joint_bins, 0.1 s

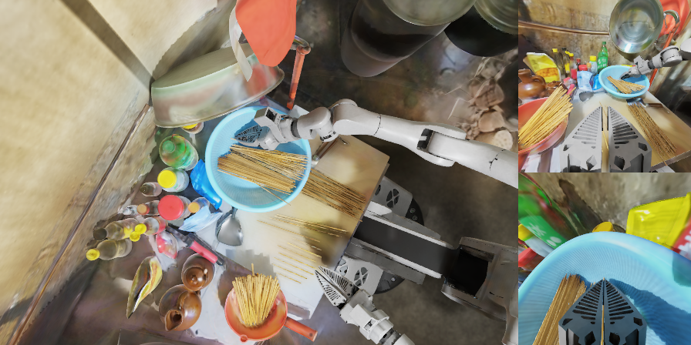R joints -32 -13 -19 -61 52 -48 -12, 782 -103 69, 67 31 -67, 6 -93 -37, 0. L joints 134 38 -25 -160 -49 31 12, 384 184 204, 83 -30 -46, -30 -95 8, 11. Camera 640 61 1379, 3 -6 -100, -92 -40 0

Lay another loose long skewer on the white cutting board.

128 128 128 128 128 128 128 23 128 128 128 128 128 128 128 25
